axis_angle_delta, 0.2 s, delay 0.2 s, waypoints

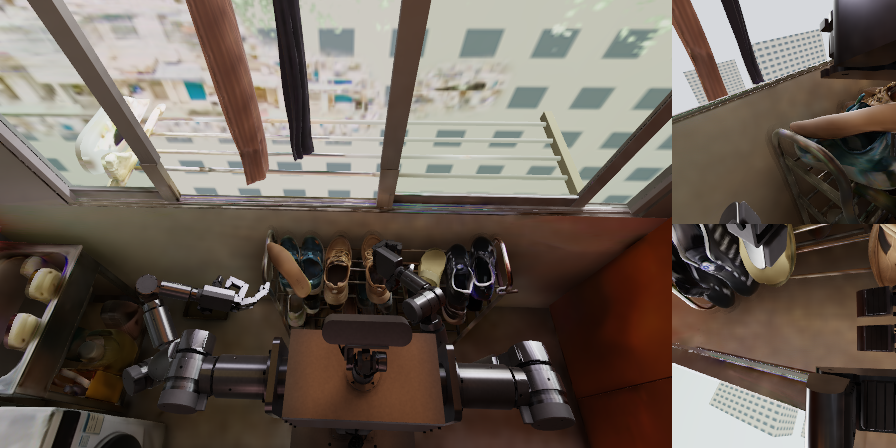R 468 -158 196, 52 -70 -49, -82 -57 -6, 73, tips -59 -51 145, -79 -133 144, -56 -153 142, -5 -90 64. L 364 428 184, 92 2 -38, 3 -100 3, 129, tips -62 47 147, -95 192 126, -73 218 119, -11 105 32. Camera -141 36 1354, 54 4 -84, 4 -100 -2

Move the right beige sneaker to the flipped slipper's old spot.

right position: 0.9 4.4 -1.8; rotation: 0.98 -0.01 -0.22 22.2; gripper: 7.4; thumb: 0.0 -0.1 0.0; index: 0.1 0.1 0.0; middle: 0.0 0.1 0.0; ring: 0.0 0.0 -0.1
left position: 0.0 0.0 0.0; rotation: -0.14 -0.36 0.92 0.1; middle: 0.0 0.0 0.0
